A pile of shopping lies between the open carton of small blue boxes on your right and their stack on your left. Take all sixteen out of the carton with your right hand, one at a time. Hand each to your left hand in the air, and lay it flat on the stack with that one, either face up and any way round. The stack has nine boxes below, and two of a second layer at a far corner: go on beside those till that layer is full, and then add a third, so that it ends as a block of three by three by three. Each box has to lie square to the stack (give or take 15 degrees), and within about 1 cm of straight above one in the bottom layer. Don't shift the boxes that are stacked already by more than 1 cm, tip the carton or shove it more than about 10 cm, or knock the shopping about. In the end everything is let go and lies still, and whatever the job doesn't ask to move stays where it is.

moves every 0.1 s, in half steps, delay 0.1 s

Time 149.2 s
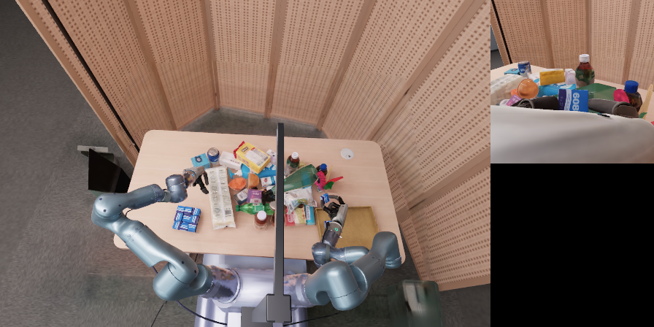C560 R586771364443503582582506557032e614721295 L461762375553578467489545589051e409671315

R423424503545456514490e516492473 L597432530470468467500
R419432504543454513490e509496484 L599446509468468467500
R416438505543454513490 L601452498470468467500
R410446506541452513490 L599462485472470466500
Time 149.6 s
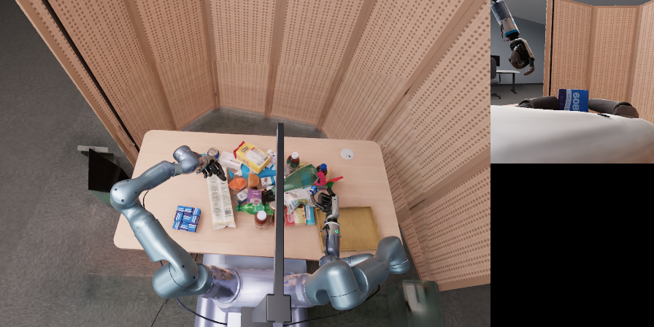C560 R570755365423471556561491579032e616719291 L480749380577555468483567573051e418669323

R401450505539450515490 L595468477472470466500
R399458506537450516490 L592476469472470466500
R399466504535450516490 L592480467476472466500
R399472504534448518490 L589488462477474463500
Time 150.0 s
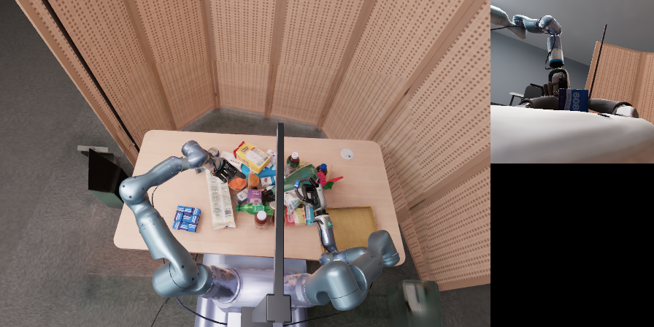C560 R554747367415451521536475590032e612722296 L498743377593531479485582555051e422671327

R399476504534448518490 L587492462477472463500
R409484504525462514490 L576498470484482476500
R421488502516476509490 L571498475494496489500
R445492502509490505490 L554500484
